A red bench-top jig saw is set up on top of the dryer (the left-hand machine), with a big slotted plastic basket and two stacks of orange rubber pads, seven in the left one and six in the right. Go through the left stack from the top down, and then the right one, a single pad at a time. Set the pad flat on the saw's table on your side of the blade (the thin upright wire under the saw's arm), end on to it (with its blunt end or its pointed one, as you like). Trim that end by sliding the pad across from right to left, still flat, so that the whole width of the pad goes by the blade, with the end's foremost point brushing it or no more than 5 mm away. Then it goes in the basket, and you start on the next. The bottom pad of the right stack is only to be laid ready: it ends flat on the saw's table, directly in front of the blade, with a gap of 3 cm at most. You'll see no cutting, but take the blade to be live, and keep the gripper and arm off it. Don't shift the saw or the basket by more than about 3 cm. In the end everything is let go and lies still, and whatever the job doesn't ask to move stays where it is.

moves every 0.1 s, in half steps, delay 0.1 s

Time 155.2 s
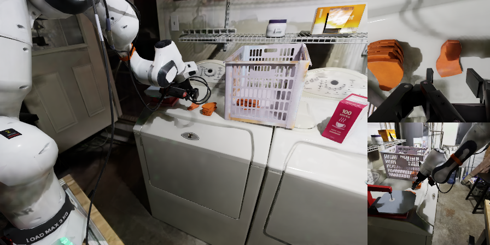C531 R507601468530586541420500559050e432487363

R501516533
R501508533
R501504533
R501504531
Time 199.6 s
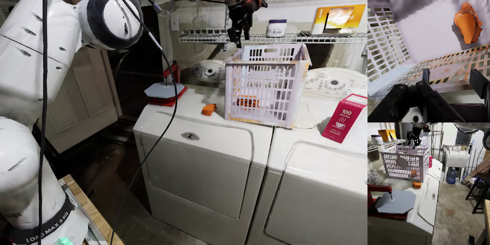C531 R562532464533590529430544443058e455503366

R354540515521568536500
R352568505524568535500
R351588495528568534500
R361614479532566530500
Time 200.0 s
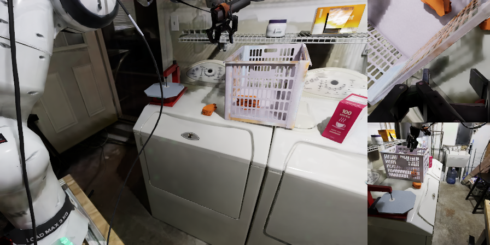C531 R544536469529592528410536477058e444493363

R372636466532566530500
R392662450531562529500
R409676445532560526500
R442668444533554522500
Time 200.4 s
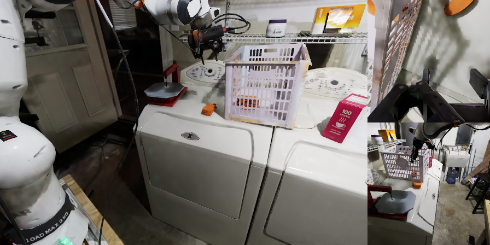C531 R528556467527590534404523514058e434483356

R466658445533548520500
R492640450528538519500e522506496
R513626459526532518500e540518507
R526602476520520513500
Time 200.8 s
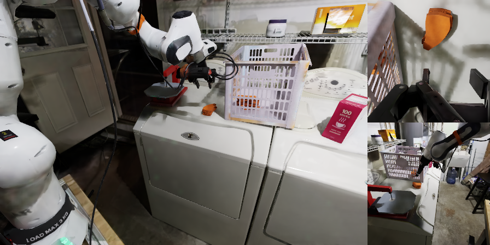C531 R523581457527587541409509541058e433482354

R538588493515510508500
R532566512509502504500
R526550526505498503500
R520528532504494501500
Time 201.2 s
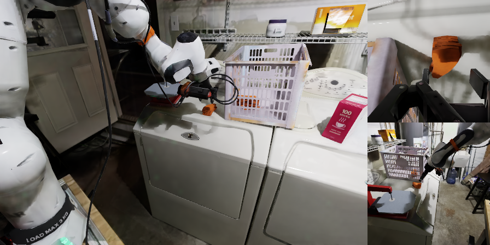C531 R525595451526586544413501550058e438484354

R517512537504492499500
R517500539503492497500
R519496536503494497500
R519498536503494497500
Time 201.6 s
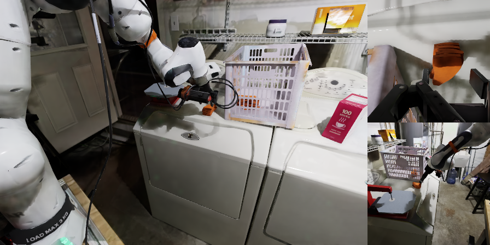C531 R525597451525586544413500550058e439485355

R519498536503494497500
R518498534504494499500
R518498526
R513496517
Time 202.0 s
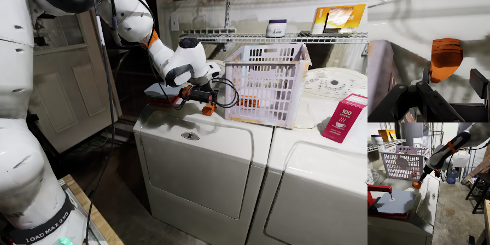C531 R526598453525586545412500548058e440486356

R509494508
R501494504
R496494499
R493496498
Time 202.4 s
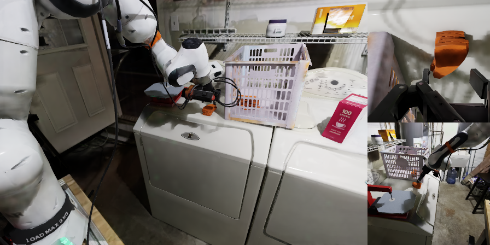C531 R529597456525585546412500548058e442488357

R493498496
R493498496
R495498495
R495496495
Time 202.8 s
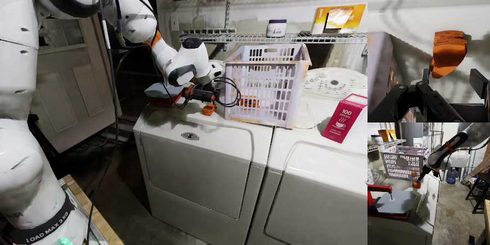C531 R528598456525585546412500548058e442487357

R496496495
R496496495
R496496495
R496496495
R496498495
R496500495
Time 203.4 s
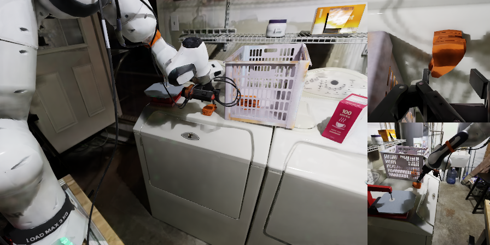C531 R528597456524585546412499547058e442487357

R498502494
R498502494
R499502496
hold
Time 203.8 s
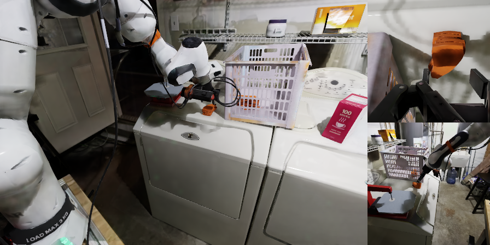C531 R528597455524585546412499547058e441487357

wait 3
R502514501
R502530501
R502544501
R505554505
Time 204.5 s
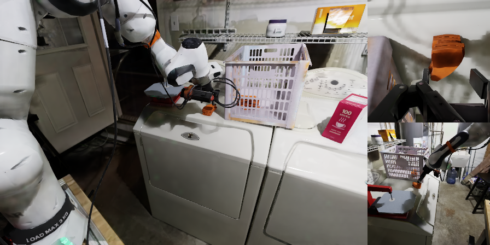C531 R527598454524586546412499548058e442487357

R509546508
R512534511
R512520513
R512512513
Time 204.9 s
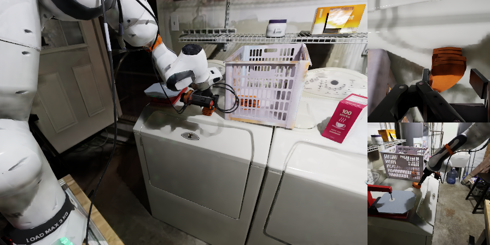C531 R526603453523586545412499547058e443488358

R513508515
R513508515
R510508514
R510508512
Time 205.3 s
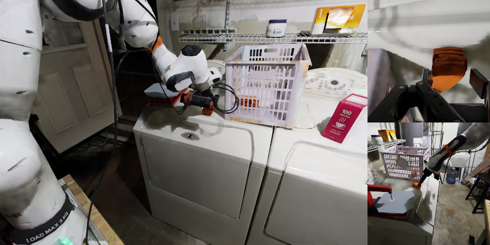C531 R527604454524586545412499548058e444489358

R509506510
R506502507
R503500503
R501498502
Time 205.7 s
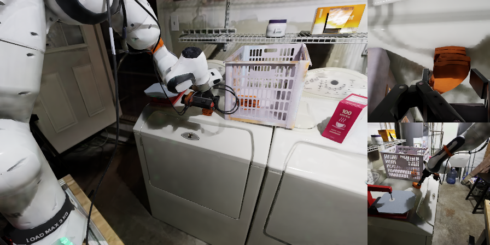C531 R528605455525585546412500548058e445490359

hold
hold
hold
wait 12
R497498497500500500460
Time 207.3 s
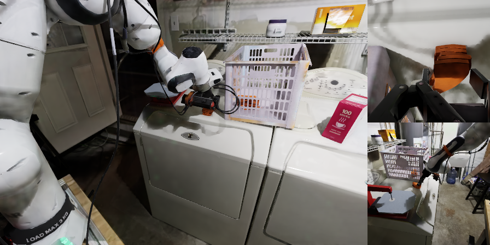C531 R528605455525585546412500548058e445490359

R497498497500500500460
R497498497500500500460
R497498497500500500460
R497498497500500500460
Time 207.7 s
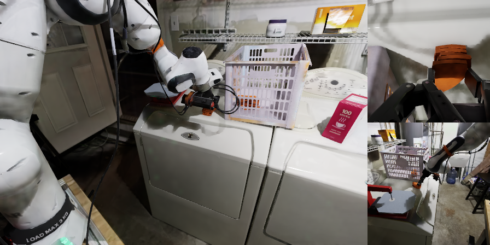C531 R528605455525585546412500548046e445490359

R497498497500500500460
hold
hold
hold
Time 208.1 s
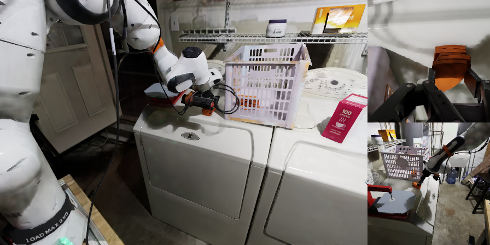C531 R528605455525585546412500548045e445490359

hold
R502484499
R502470501
R502430501
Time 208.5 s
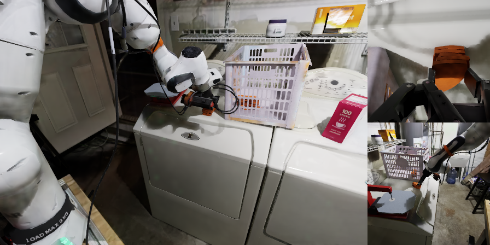C531 R527604455525585546412500548045e444489358

R502394499
R470374517496498501490
R440368536497498503490
R396410565497494503490
